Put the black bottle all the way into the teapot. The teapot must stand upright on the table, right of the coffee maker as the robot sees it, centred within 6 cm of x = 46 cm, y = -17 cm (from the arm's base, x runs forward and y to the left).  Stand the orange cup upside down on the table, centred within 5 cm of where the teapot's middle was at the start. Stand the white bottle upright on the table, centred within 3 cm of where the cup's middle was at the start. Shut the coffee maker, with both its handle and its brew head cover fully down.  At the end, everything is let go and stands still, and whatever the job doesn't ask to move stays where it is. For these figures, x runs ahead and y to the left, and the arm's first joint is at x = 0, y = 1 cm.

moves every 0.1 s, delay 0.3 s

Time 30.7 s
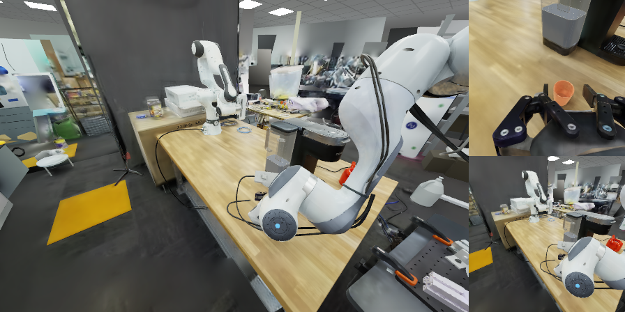C531 R543623371521555581597499476063e610498330

R497525503499501504460
R496515501498501504460
R495508499498501504460
R495504498498501504460
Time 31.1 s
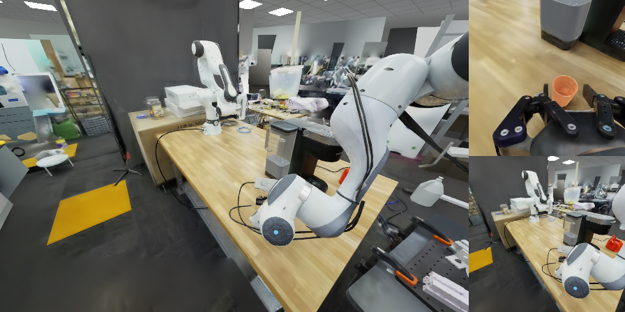C531 R545630374522554581597497476063e608503332

R496503498499501504460
R497504497499500503463
R499491496490500505463
R499478495482500506463
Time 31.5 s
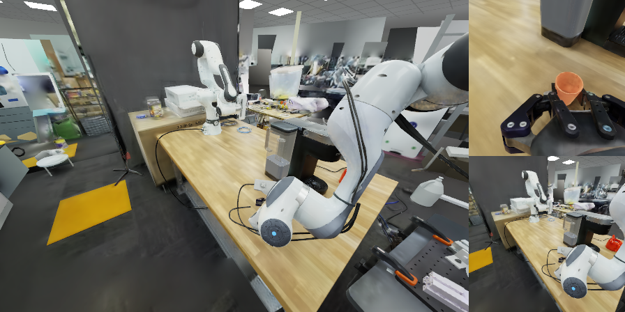C531 R544633375522555581597497476038e607506332

R504472485471499507490
R512468476464498506490
R519473464462495504490
R523481454461493503490
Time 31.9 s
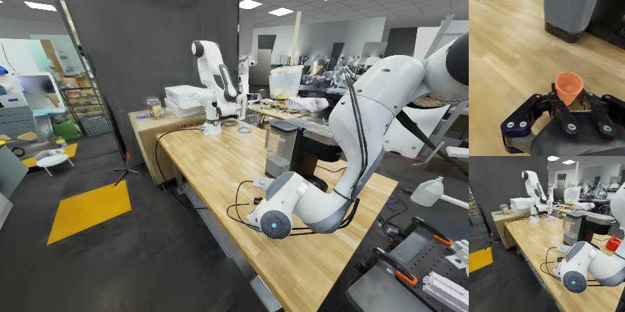C531 R541633374518563576597501476038e610503334

R525490446461491503490
R524495442461490503490
R523497441461490503490
R521496442461490504490
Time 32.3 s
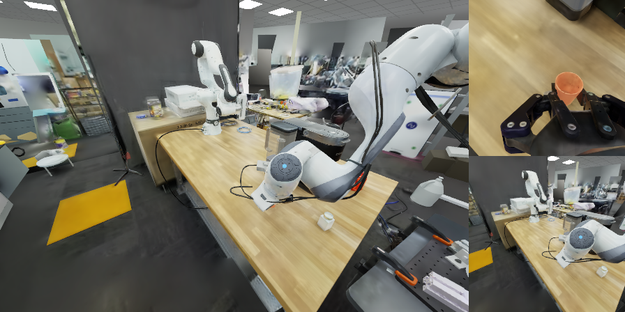C531 R541627365511588546598499479038e624493340

R518497442460490504490
R514498441459490505490
R511502441458491506490
R508504442457491507490
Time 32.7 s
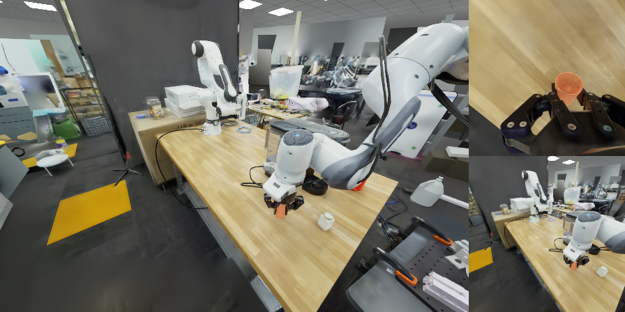C531 R547627350505599510599496488038e637491347

R506512454461493506490
R503518465466495505490
R499517478476496503490
R495513485485497502490
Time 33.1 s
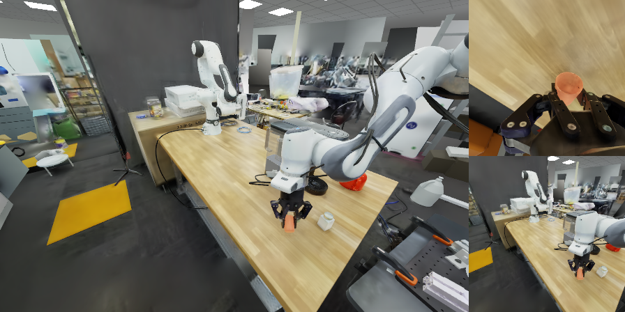C531 R551629336502596473600497497038e648500357

R496505490491497501490
R498498493495496501490
R500496495497496500529
R501496495497496500529
